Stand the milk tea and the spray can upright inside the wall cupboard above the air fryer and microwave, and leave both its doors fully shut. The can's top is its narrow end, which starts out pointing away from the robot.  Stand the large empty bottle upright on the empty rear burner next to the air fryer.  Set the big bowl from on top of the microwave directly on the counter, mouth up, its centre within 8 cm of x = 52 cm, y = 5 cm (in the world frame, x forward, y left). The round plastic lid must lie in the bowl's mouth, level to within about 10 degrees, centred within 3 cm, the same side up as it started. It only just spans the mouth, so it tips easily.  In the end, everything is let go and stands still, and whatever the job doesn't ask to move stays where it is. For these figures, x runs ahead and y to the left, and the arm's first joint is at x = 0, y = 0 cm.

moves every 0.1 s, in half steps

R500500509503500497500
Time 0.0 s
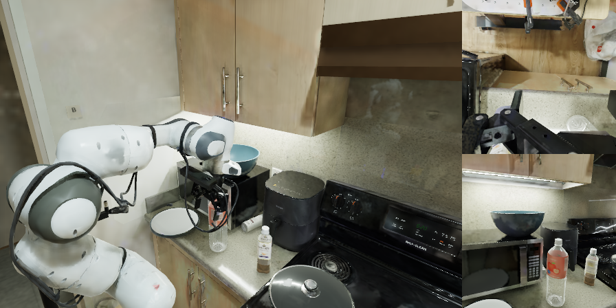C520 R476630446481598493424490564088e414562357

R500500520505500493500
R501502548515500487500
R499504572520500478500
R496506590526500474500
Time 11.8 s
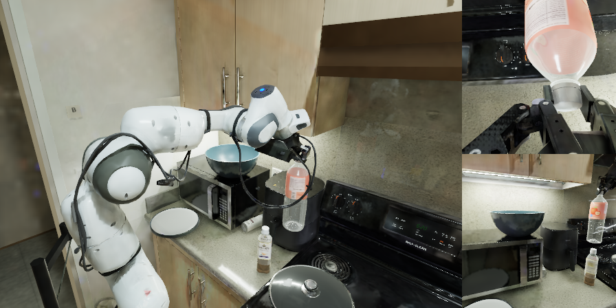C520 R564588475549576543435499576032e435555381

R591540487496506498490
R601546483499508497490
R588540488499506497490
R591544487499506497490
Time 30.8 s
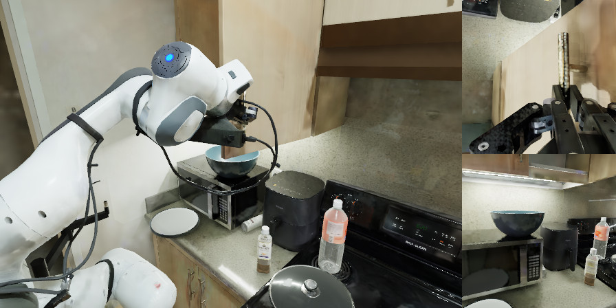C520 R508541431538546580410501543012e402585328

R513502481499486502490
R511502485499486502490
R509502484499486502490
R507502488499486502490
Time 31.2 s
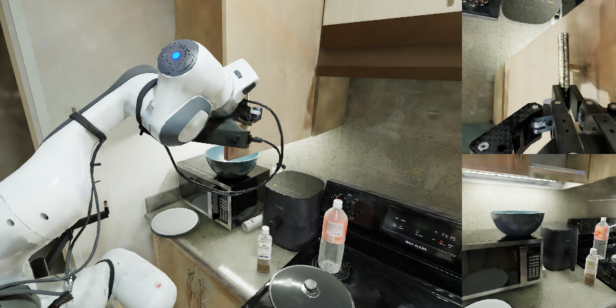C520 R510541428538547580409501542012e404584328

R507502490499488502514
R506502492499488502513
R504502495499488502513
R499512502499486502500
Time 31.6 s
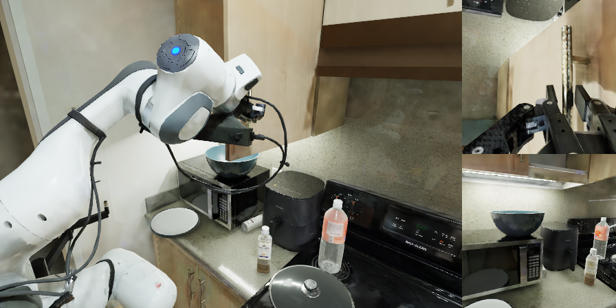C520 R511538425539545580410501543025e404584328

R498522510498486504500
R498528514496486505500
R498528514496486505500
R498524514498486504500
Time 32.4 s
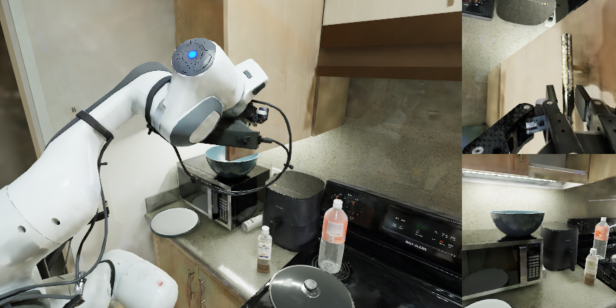C520 R512541427532547582407500537025e408584326

R495500498
R495500498
R495500498
R495500498
R496500498
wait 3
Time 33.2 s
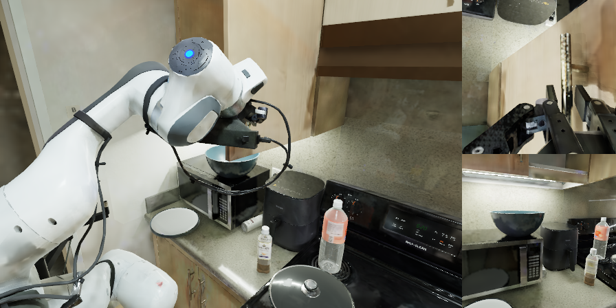C520 R511541427533547582407500537025e407584326

hold
hold
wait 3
R498502495
R497506488499500502500
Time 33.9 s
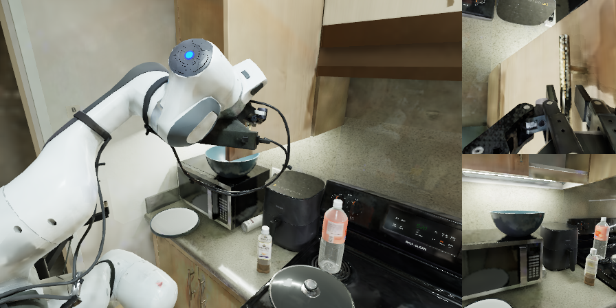C520 R511541427533547582407500537025e407584326

R492522473496502505500
R488536458492502509500
R488556442485504515500
R490570432480506520500
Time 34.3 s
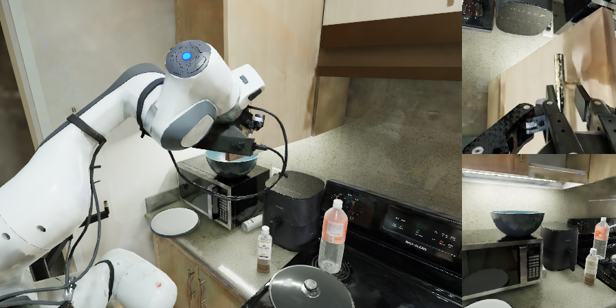C520 R508546422530552580407497537025e404586326

R497558446482506516500
R501566452479508519500
R501576457473510521500
R505572463476510520500
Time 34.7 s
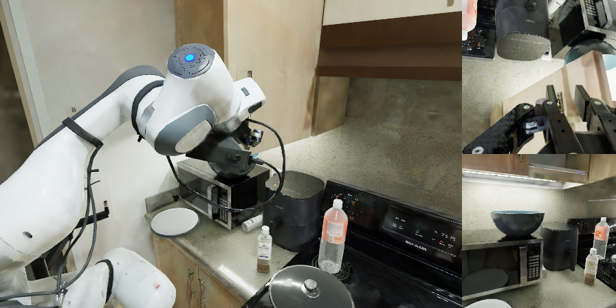C520 R506556416526562574408493538025e401587327

R506578466475514522500
R506584467473516521500
R508580471474516519500
R506584476475518517500
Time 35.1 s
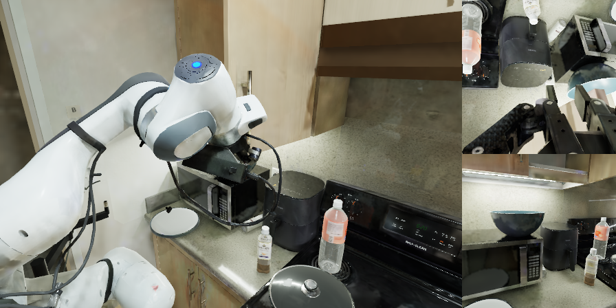C520 R505567412522572566410489543025e399587329

R502588481475520517500
R500584485476520516500
R496588489475522513500
R493592490475524511500
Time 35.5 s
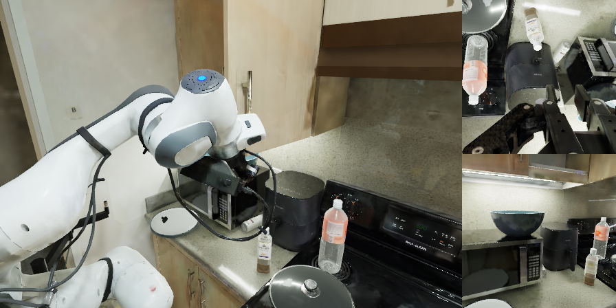C520 R503580411520580557414486549025e395587331

R490590493477524507500
R486594496478524506500
R483594499481524503500
R484594502483526499500
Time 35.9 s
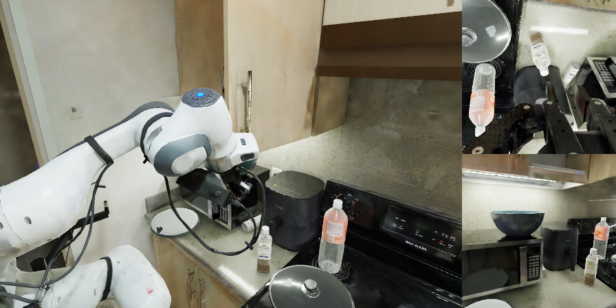C520 R500594412519587546419487557025e390588335

R491566500488522497500
R492566503490522493500
R490568507488522493500
R489578510486524492500
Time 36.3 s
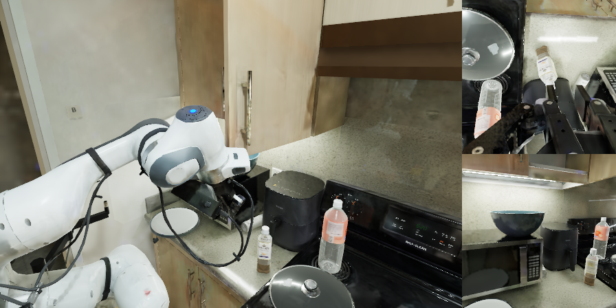C520 R497605414521589539424490564025e384591337

R492564508489522491500
R493566510489524491500
R494570515489526491500
R492578518487526490500
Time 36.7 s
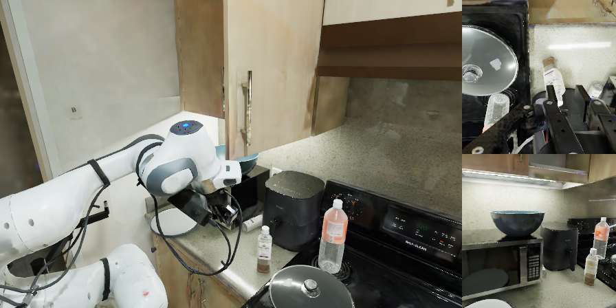C520 R494617417524592532430494571025e380595339

R496556514489522491500
R498556519489522491500
R501556527489524491500
R503560534489526491500
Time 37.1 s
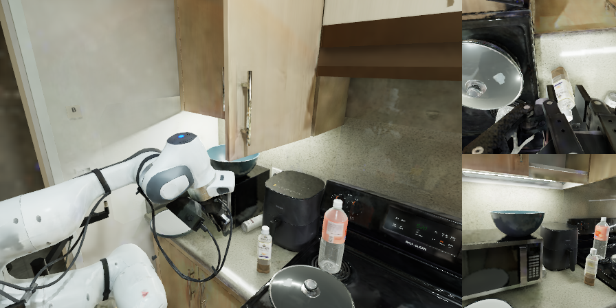C520 R492627421528593523436500577025e377596342

R504564545486528492500
R508564556486530492500
R512558558485528494500
R517554566485528495500
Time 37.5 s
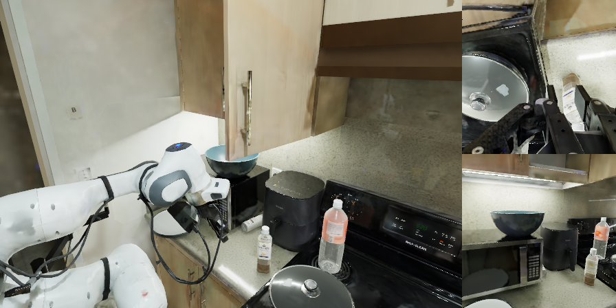C520 R492638427533594512447508584025e376593346

R522550573485528495500
R525544578484528497500
R529540587484528497500
R533534595483528499500
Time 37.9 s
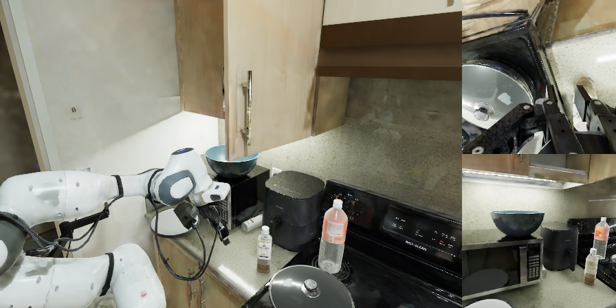C520 R494647435536593499459517590025e380582356

R535528605485528500500
R538526613485526500500
R542524619485526500500
R544522618486526498500
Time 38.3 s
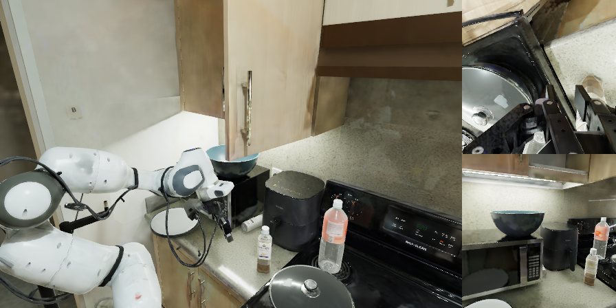C520 R497653446535592486472525593025e389570373

R548522619487526494500
R548522619489524491500
R542518608491520490500
R542522608493520486500
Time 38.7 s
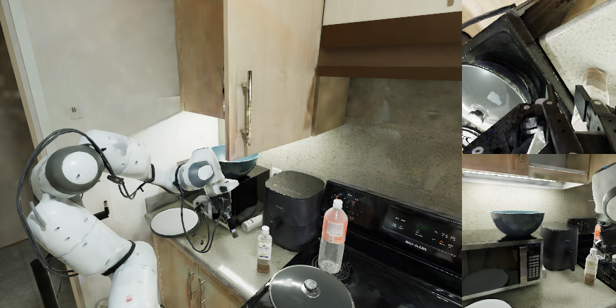C520 R503658458536590474484533593025e403562390

R542524608495522481500
R542528604499522473510
R537530599502522470510
R533530589506518466516
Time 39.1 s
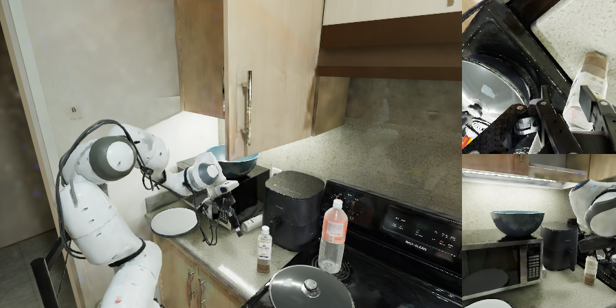C520 R508665468544583466499538593036e416560401

R531528579511514461509
R526526566516510454515
R521524557520506450508
R520522550521504446515
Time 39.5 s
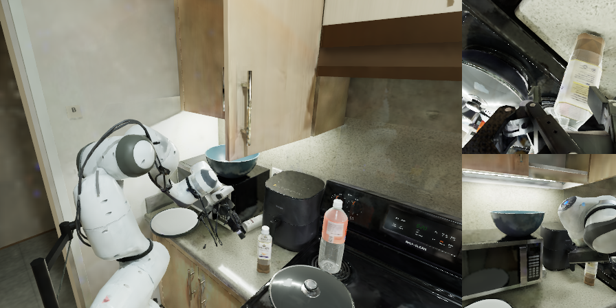C520 R512671473557574466513533594053e423560407

R517524540519502443508
R520522533518502438515
R524522530516500433508
R526518531514498432515e342610601
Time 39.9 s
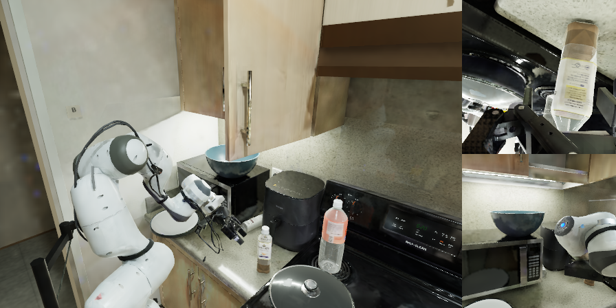C520 R513678474571563468524521595070e414565415

R527514534511498435508
R526506535510496443506
R522502540509494449508
R516500542510494458508
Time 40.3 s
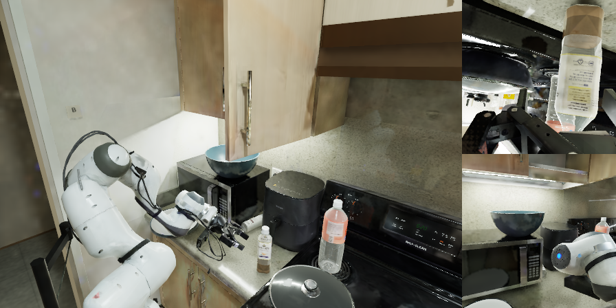C520 R516682473584545468530513595083e399578426

R511502544512494464507
R508504547513494466500
R504500550511492474500
R503500554510492476500
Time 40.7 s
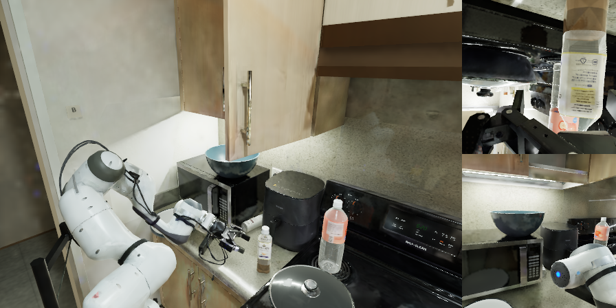C520 R518683472588534468532507594086e392587431

R500502555511492479500
R497500556510492482500
R496498555509492489500
R494496554508492492500
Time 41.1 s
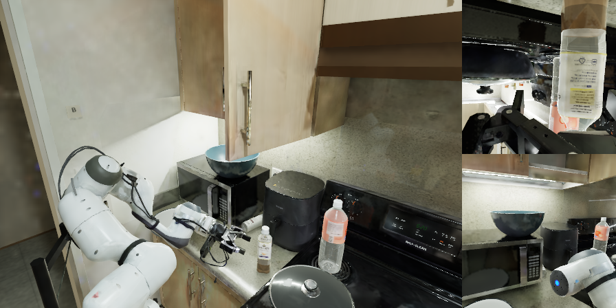C520 R519684473590528468533504594086e389592433

R494494554509492495500
R492496553509492495500
R490496552509490495500
R491498544506492496500
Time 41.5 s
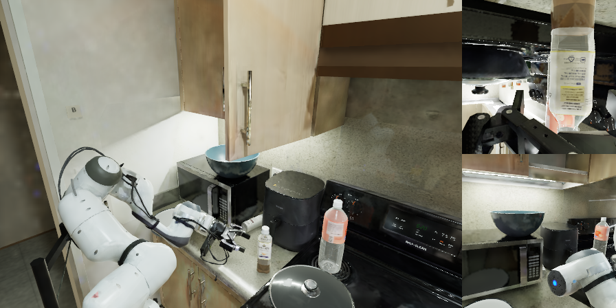C520 R518683476591528470531502595086e389593433

R493498530503494497500
R498498514
R500498504
hold
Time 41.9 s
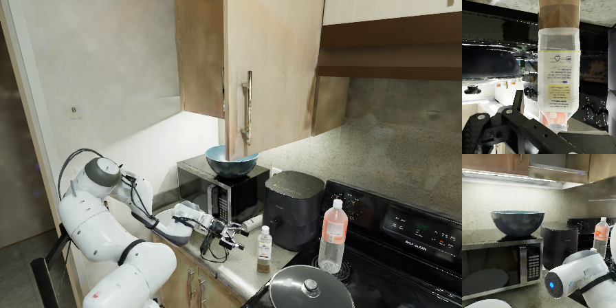C520 R518683480592527472529500596086e388594434

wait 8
R504500495
R511502494
R529508489
R546512485
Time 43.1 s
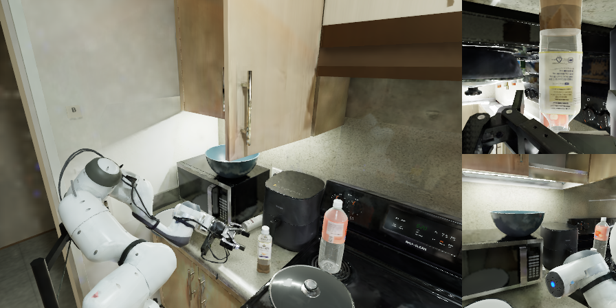C520 R519684479592528472529500596086e389595435

R565516481
R579516478
R581516481
R577516484
